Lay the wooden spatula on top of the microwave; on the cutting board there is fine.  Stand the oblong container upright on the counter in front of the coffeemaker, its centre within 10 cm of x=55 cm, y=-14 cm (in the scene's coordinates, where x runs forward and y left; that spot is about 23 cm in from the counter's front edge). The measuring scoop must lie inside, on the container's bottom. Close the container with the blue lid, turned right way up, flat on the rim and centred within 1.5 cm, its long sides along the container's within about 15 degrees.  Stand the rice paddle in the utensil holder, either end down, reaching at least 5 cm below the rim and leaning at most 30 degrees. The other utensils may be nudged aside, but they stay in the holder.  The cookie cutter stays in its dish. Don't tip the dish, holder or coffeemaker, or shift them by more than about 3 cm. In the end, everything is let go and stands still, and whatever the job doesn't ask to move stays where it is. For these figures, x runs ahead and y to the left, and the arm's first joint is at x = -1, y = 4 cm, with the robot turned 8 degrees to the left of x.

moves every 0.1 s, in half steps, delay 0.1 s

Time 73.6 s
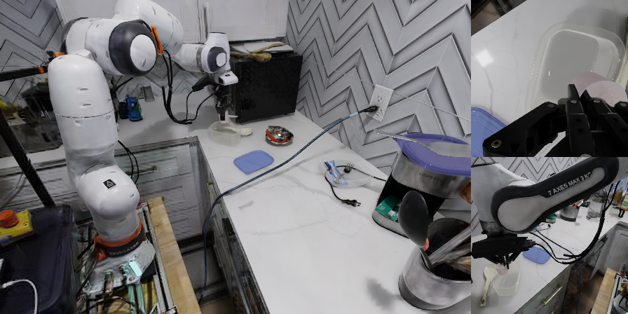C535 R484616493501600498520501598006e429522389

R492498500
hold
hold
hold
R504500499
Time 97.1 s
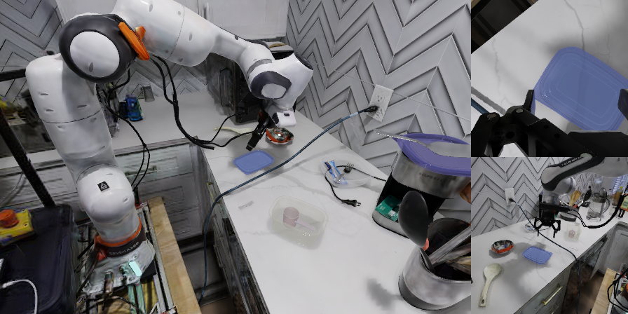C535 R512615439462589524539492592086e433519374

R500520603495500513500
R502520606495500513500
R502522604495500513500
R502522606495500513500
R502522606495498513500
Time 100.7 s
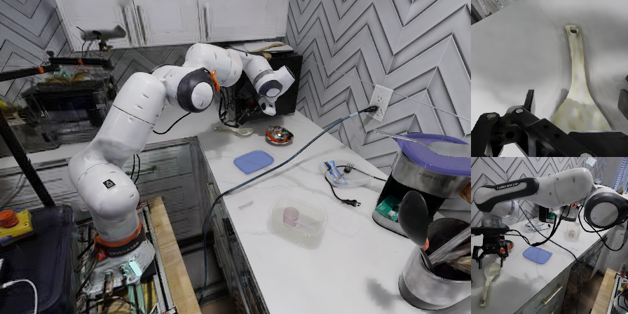C535 R500631509438576520531500595086e460552411

R506502500
R505496497
R501494496
R499496496
R495498495
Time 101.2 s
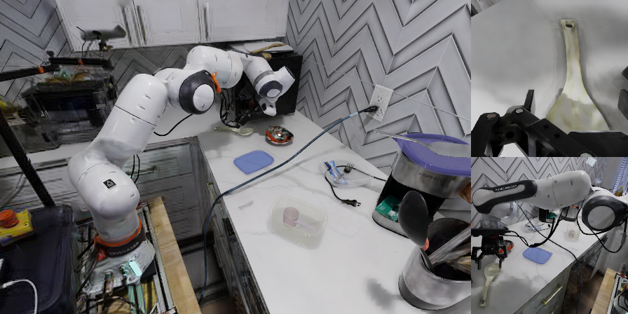C535 R501632510439577520532500595086e460554412

R495498495
R495498495
R495498495
R495498495
R495498495
R495498495
R495498495
R495498495
R497498495
R497498495
R499498498
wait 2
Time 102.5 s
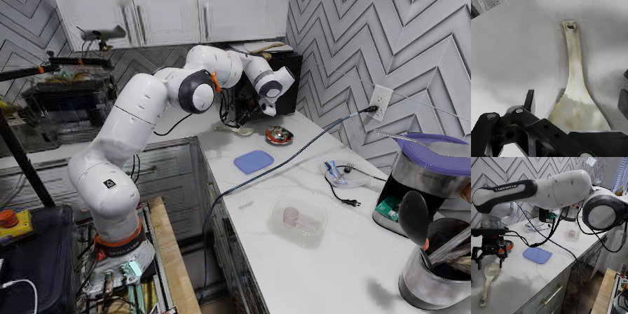C535 R501631510439576520531500595086e460553412

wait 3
R495518503
R490532506500502498500
R487546511
R486556515502504499500
R492556516
R500554515503504497500
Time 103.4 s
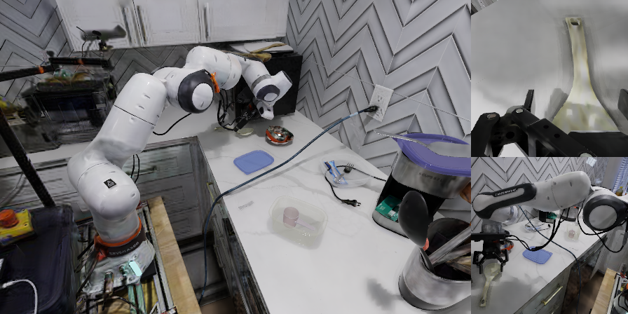C535 R498638510438576519532502595086e459553413

R518540511505504497500
R531528506505504497500
R531518506
R536514503
R540512504
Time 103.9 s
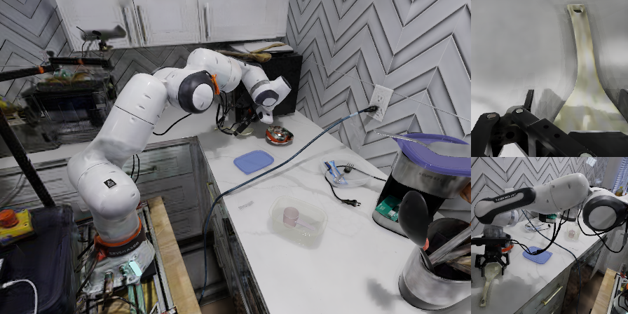C535 R500642508439577520534502594086e460554413

R540514506
R535514509
R532514510
R533512508
R533512508
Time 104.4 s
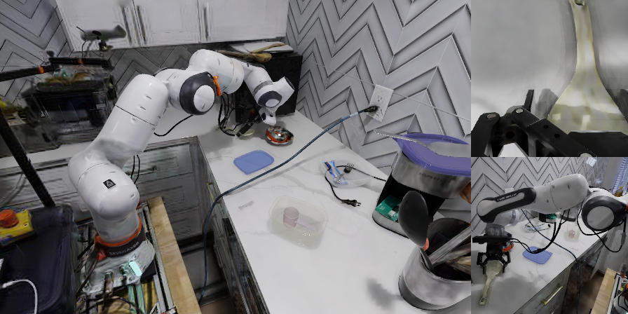C535 R503642507440577521535501594086e461555412

R536510505
R530510506
R525510506
R521510507
R516510508
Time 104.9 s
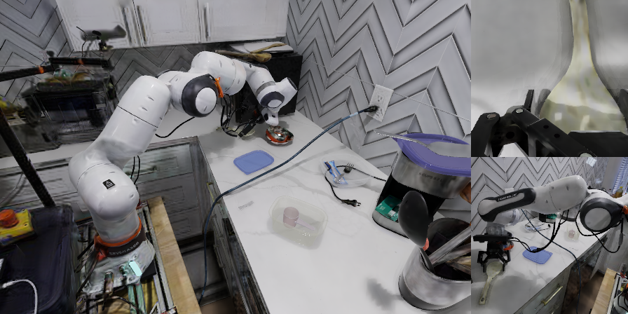C535 R505642507440577522536501593086e462556412

R516510508
R516510508502496500460
R515508508502496500460
R513504507502498500460
R511504507502500499460
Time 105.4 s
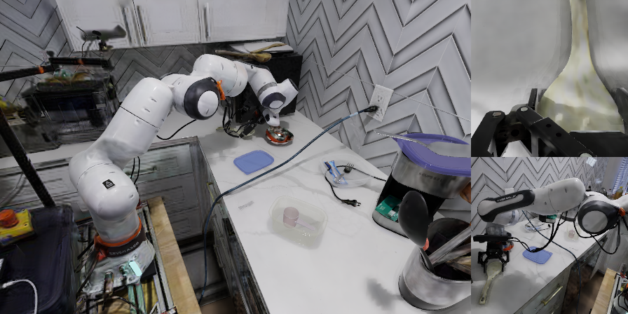C535 R507643508439576521534501594080e463558413

R505504503502500499460
R503504503500500498460
hold
hold
hold
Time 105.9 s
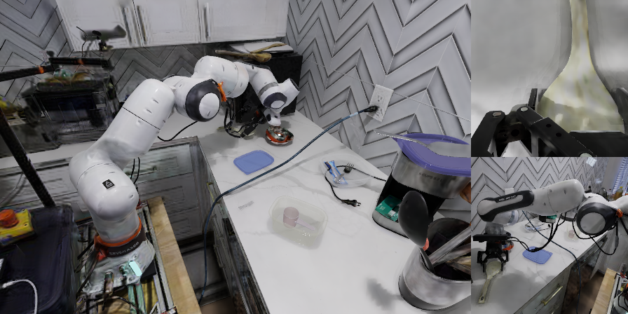C535 R508643508439577522534500594080e464559413

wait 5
R499456487497502495490
R500410475497502489490
R502374459494502484490
R502348445492504483490
R499356430490506483490
R496374418487506484490
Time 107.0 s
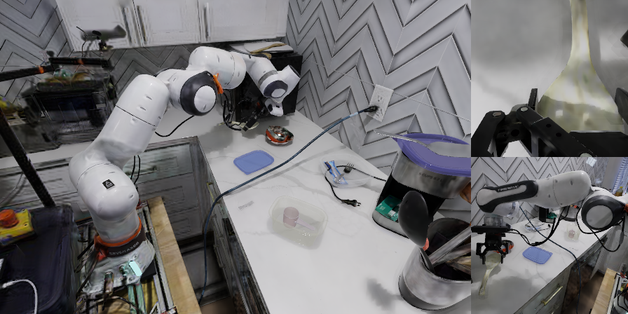C535 R512628505448583521533498594080e461552410

R496398410487506486490
R497414406487506486490
R498424402487506484490
R501428401487506484490
R503430402488506482490
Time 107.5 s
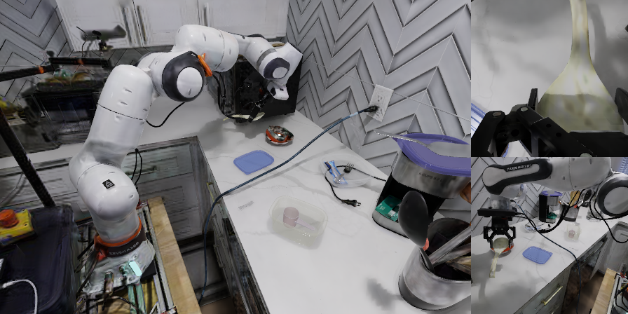C535 R517614491459590516535500594080e454540402

R504432404488506481490
R506432404490506481490
R503434406490506481490
R505434406492506482490
R505434406493506480490
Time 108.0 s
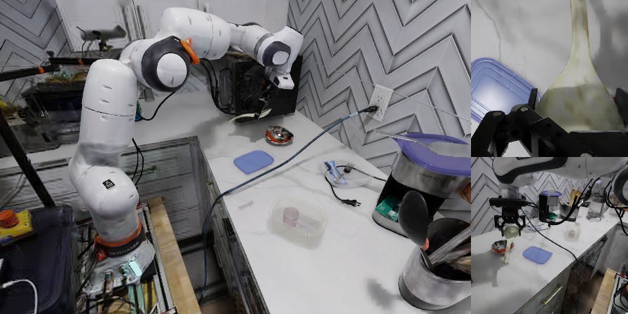C535 R523605476471595510536501593080e448531395

R505436406493506480490
R503436406493506480490
R503438406492506482490
R503438406492506482490
R503440408494506482490
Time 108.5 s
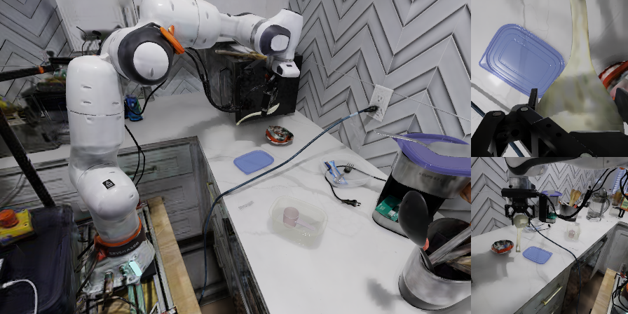C535 R530595461485599504538502593080e442525388

R505440408495506480490
R505442408495506480490
R505444406494506482490
R506448404494506482490
R508450405494506482490
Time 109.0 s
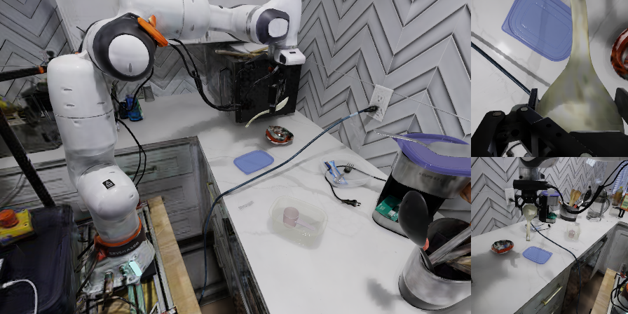C535 R536585446500600498539502592080e436521381

R508454403495506480490
R510456404497506481490
R511460402496506483490
R511462400496506483490
R511466400496504483490
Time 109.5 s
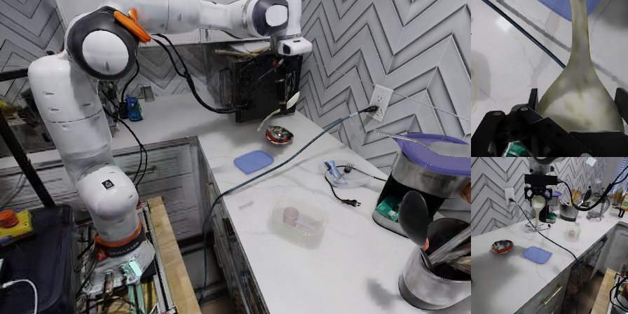C535 R544577431514599492541501591080e431518374

R513468400496504483490
R513472400496502483490
R513474400494502482490
R515478401494502482490
R515480401496500483490
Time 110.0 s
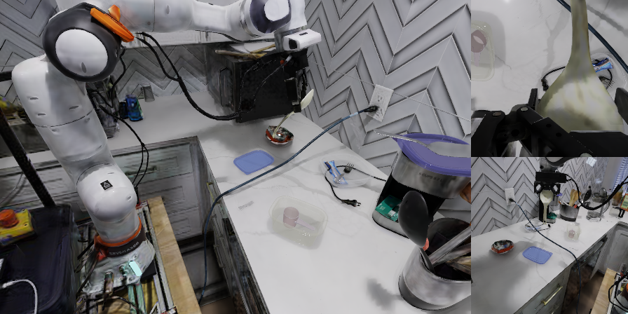C535 R552572415527595486544501590080e426517369

R516484399496500483490
R516486399496500483490
R516488399496500483490
R517490401496500484490
R517494401496500484490
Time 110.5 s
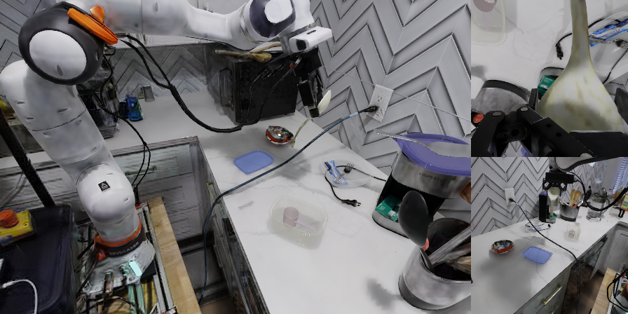C535 R560568398539590481546499589080e423516364

R519496402496498484490
R519498402496498484490
R519500402496498484490
R517500401496500484490
R519500404496500483490
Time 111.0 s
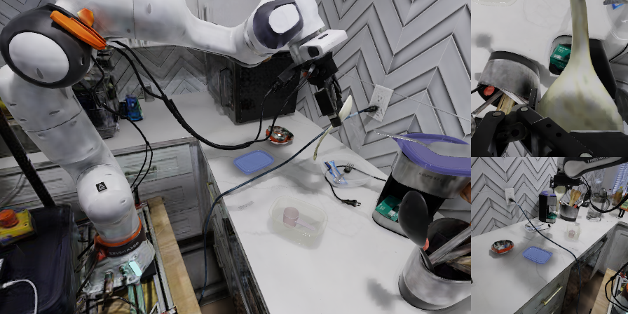C535 R569567382550583476546498589080e422516361

R519500404496500483490
R519500404496500483490
R518500406496500484490
R520498406496502483490
R522500407496502483490
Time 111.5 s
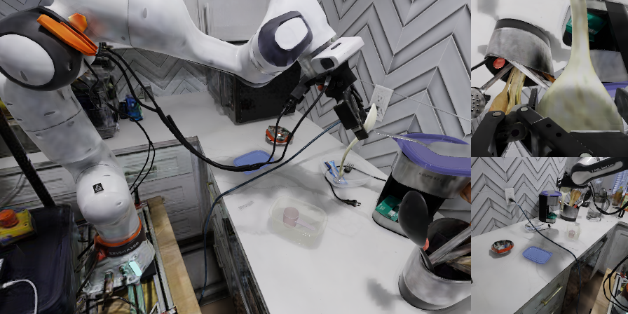C535 R577565365560575471546497589080e422516360

R526500406496504483490
R530504407496504483490
R536504408498504483490
R539506411498504485490
R543506412498506485490
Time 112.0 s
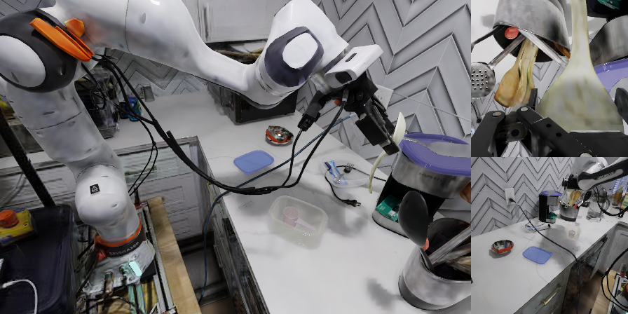C535 R585565349568566468545497589080e425516359

R551504414498506485490
R557500414500506485490
R560498418499506487490
R558496426501506490490
R551496439500506494490
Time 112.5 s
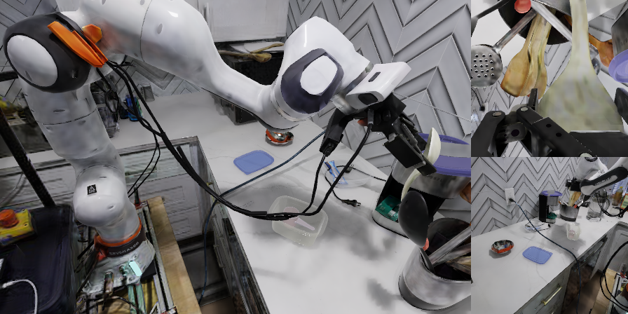C535 R594566336572560466546496589080e432518360

R536494458
R530492462501502496490
R524490465
R520490462
R516492461
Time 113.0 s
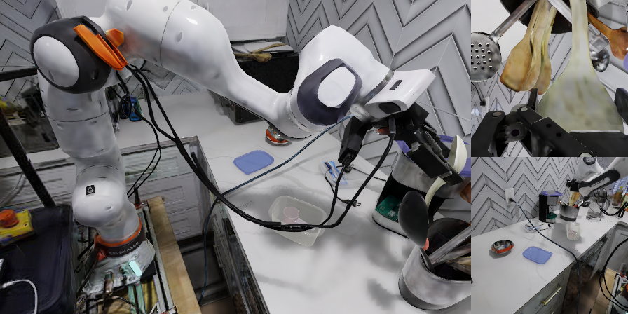C535 R600566332573558464546496589080e439520362

R515492465503504497490
R513492466
R512492468
R513492466503504497490
R507492471
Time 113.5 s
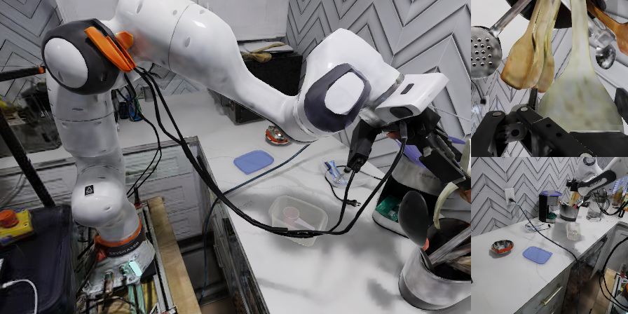C535 R603566329574557464546496588080e442521363

R505492474
R500490477
R497490479
R497488481
R495490480
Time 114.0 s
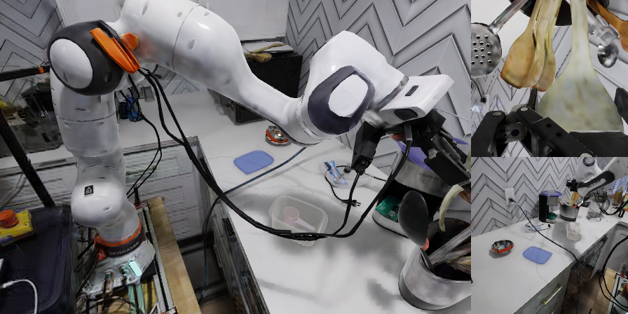C535 R604566328574556463547496588080e443522363

R496492483
R497494489
R497498497
hold
R497500503
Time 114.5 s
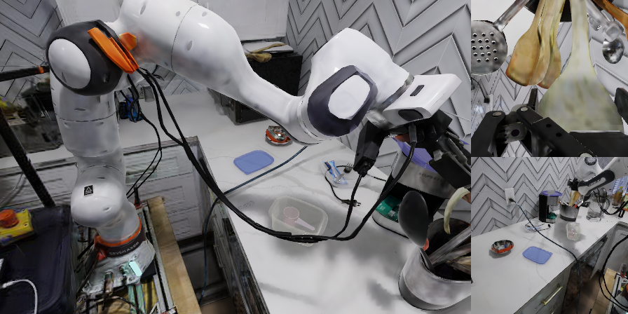C535 R604565325574556463548494588080e443522363

R497500503
R497500503
R497500503
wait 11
R498504500
R500524500
R504546501
R508562502
R514572502
R519576499
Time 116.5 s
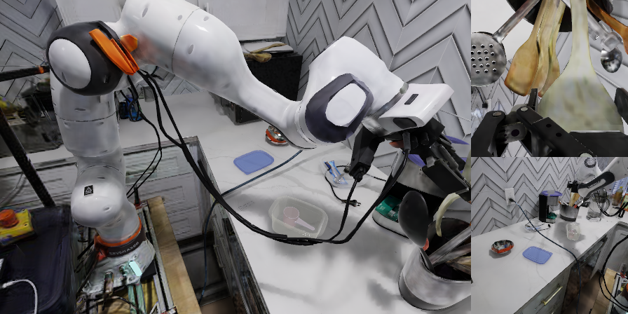C535 R603572327573558465547495588080e444522363

R521576497
R523576498
R523576498
R523572500
R523564500
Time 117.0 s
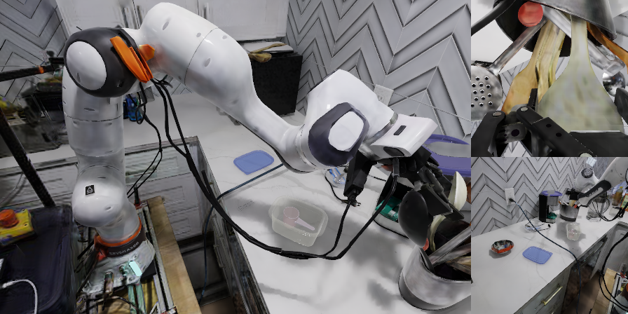C535 R605585327573558464547495588080e449524365

R521552499
R519542499
R517534496
R516528496
R516520496
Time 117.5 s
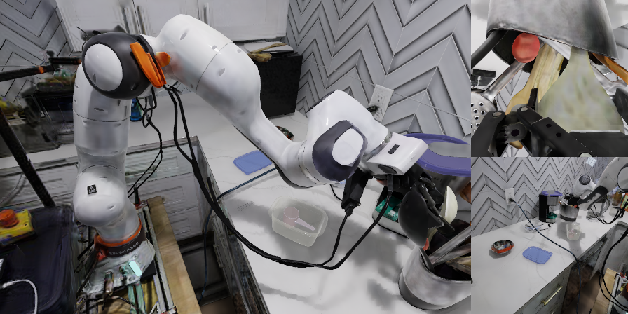C535 R606593327573558464547494588080e454527367

R514520495
R515524498
R515530498
R515534500
R515532500
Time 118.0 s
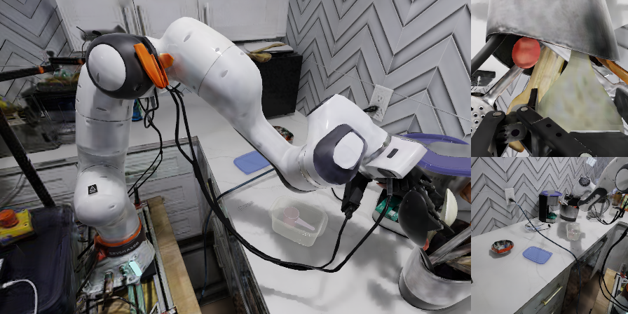C535 R606594327574557464547494588079e455527368

R514528502
R514524502
R514520503
R514520503499500498514
R514518503499500498508
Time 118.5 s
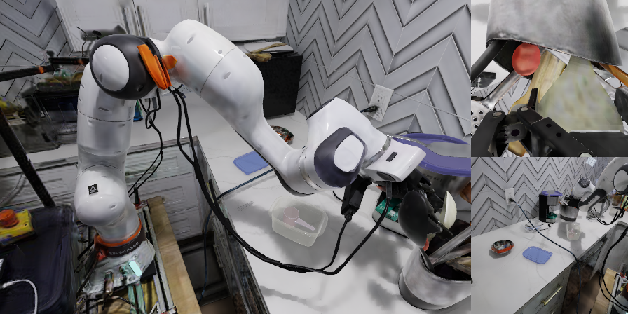C535 R606596327574557464547494588079e456528368

R514518503500500498508
R512516503500500498505
R511504497
R510492494
R506486491
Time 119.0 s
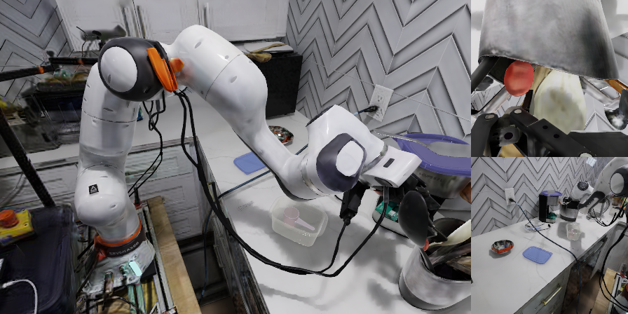C535 R608600328574557464547494588088e458530369

R502486492
R500492494
R499498498
hold
hold
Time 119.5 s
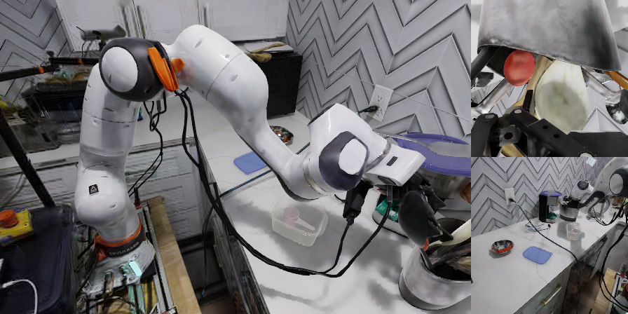C535 R608598327574556464547494588088e458530369

hold
hold
hold
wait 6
R490452498
R485404496
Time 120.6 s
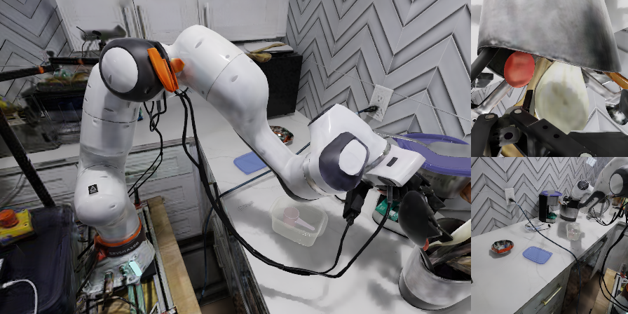C535 R608598327575556464547493588088e456529368

R474362495
R464338495
R450368516501502504494
R440406534500502506494
R430458554502500509489
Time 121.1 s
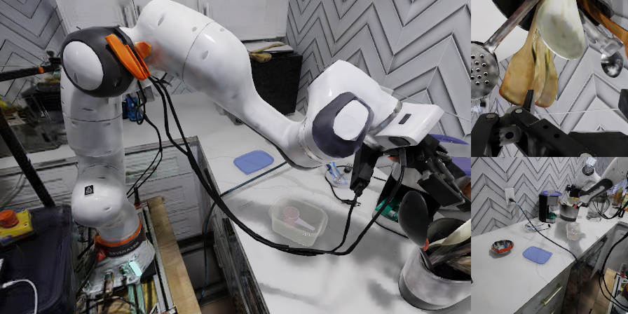C535 R605571327576553464547492588081e445523363

R423492567499500510494
R417516574502502509490
R415524575504504507495
R413530575506506508493
R413532573508508510500
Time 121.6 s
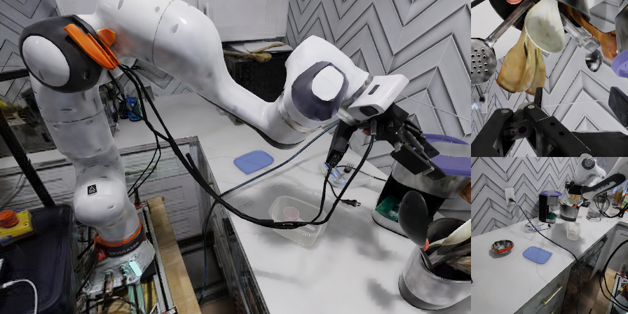C535 R594568340576554464546494588070e433518361

R416538571508508510500
R420542572507510512500
R422550571507510512500
R424554571509512515500
R426556570509512515500
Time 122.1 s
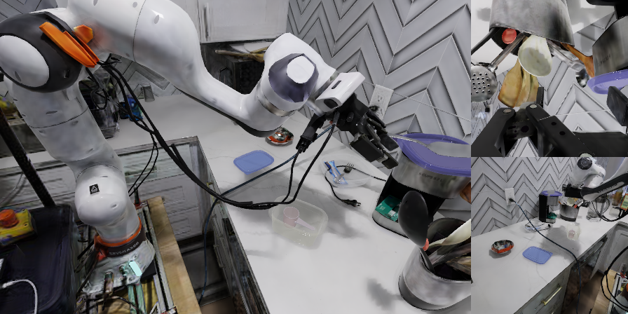C535 R583573354572559463550494586067e424516359

R429556568509514515500
R429558568509514515500
R429560568509514515500
R427560568509514515500
R426560570511514515500
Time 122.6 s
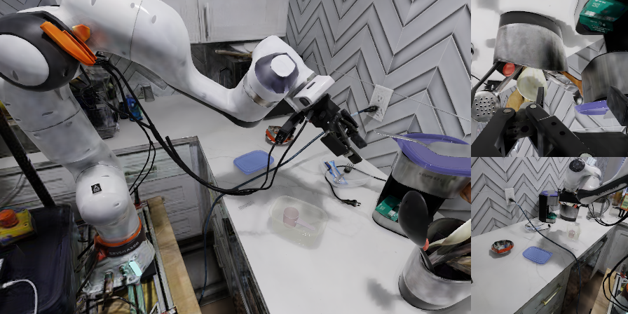C535 R573580367566564460556494583067e420516359

R426560570510514517500
R426562570512514518500
R424562569512514518500
R424562569510514517500
R424562569510514517500
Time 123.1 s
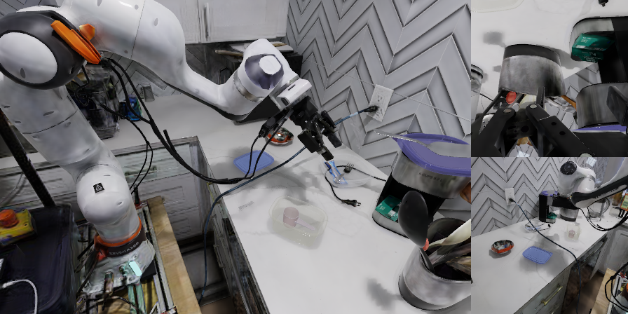C535 R564588380560569459561494579067e418516361

R424560569510514517500
R424560569510514517500
R425560567510514517500
R425562567510514519500
R427562568510514519500
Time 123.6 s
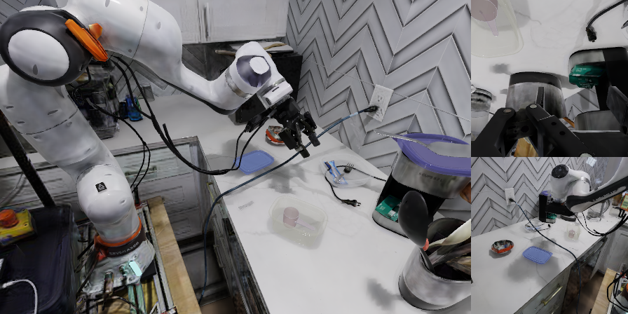C535 R554595393554574460566494575067e418515363

R429564568510514519500
R430566571508516518500
R432566571508516518500
R432568571507516520500
R434566572507516520500
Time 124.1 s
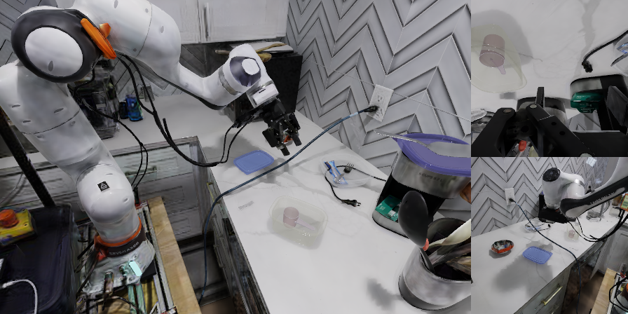C535 R543603406547579461570494571067e419516365

R438564573507516520500
R442564574509518521500
R445564577509518521500
R447566577509520521500
R451568578509520521500
